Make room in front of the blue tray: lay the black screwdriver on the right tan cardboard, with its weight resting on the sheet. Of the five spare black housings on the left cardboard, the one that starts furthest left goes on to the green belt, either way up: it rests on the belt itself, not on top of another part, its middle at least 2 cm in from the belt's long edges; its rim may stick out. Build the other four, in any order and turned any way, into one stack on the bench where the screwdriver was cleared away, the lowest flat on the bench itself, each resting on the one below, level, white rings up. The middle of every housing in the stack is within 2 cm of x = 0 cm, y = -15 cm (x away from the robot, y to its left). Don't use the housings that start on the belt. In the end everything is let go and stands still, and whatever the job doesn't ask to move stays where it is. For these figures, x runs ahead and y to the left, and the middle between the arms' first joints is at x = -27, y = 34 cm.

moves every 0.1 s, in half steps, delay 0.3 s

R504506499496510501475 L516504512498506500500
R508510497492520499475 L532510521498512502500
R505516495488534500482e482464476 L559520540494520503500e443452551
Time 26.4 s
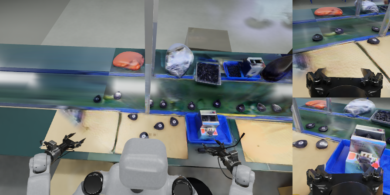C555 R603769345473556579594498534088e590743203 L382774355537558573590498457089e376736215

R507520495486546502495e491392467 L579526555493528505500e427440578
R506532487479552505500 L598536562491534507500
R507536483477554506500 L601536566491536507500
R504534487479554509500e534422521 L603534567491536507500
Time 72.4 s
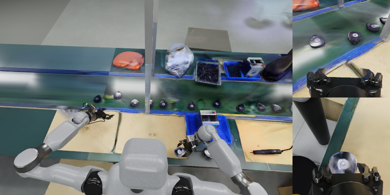C555 R558792332457590489478501597069e624726257 L425790411544570556578501438087e352708293

R631492510502570500490
R633492512502568500490e470488438
R629498513502564500490e476474451
R628504507502562498490
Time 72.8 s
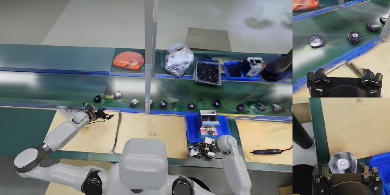C555 R582790333458590512530501595069e617732234 L425790411544570556578501438087e352708293

R592518506502544500490
R560528507502528500490e494476487
R526530508500512500490e501464496
R512528502
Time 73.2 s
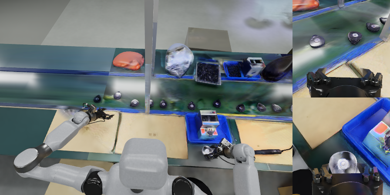C555 R607790334468590529568500574069e612730224 L425790411544570556578501438087e352708293

R501518508
R501514506
R501506508e502478502
R501504508e502478502
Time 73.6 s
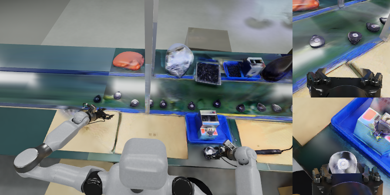C555 R612795334471590531574501567069e612726223 L425790411544570556578501438087e352708293

R503502506
R501502508
R502500510
R501502506
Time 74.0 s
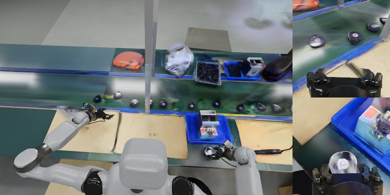C555 R612796333470590531574501567069e612723223 L425790411544570556578501438087e352708293

hold
hold
R500500502500500500519
R500498500500500500519
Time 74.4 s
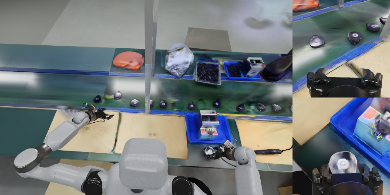C555 R612796334471590532574500568069e612723223 L425790411544570556578501438087e352708293

R503476495500500500516
R507454491500500500505e495470491
R530430471e487460478
R551418448
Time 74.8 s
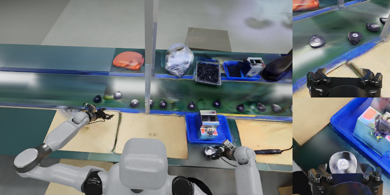C555 R612796334470590532574501568085e612723223 L425790411544570556578501438087e352708293

R557430449
R546452459
R525478476e488476486
R511492492e493478493
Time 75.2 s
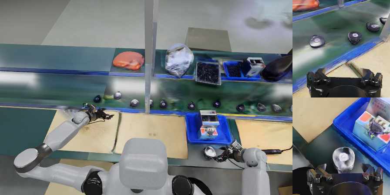C555 R617782327470590531573501568087e610718219 L425790411544570556578501438087e352708293

hold
hold
hold
hold
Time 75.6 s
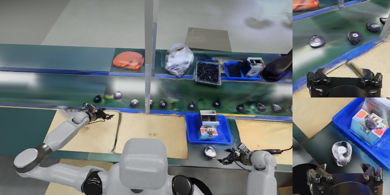C555 R622778323470590532574500568087e608715217 L425790411544570556578501438087e352708293

hold
hold
hold
hold
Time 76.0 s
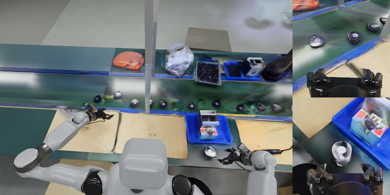C555 R622778323471590532574500568087e608715217 L425790411544570556578501438087e352708293

hold
hold
hold
hold
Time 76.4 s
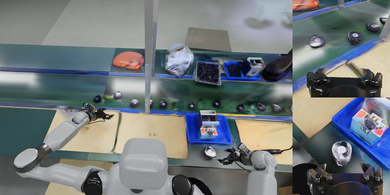C555 R622778323471590532574500568087e608715217 L425790411544570556578501438087e352708293

hold
hold
hold
hold
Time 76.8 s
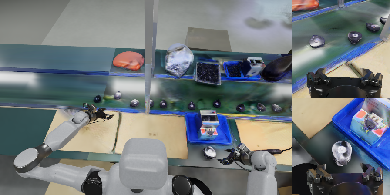C555 R622778323471590532574500568087e608715217 L425790411544570556578501438087e352708293

done
